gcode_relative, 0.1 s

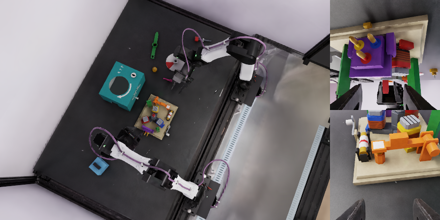R 308 -115 61, 10 90 -43, 99 -12 -2, 40. L 381 167 94, -20 -68 -70, 96 -28 0, 35. Camera 192 275 1369, 9 -20 -98, -90 -43 0

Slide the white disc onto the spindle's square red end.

T1 G91 G1 X3.9 Y-12.9 Z0.9 A-2.5 B1.0 C-2.6 S39.7
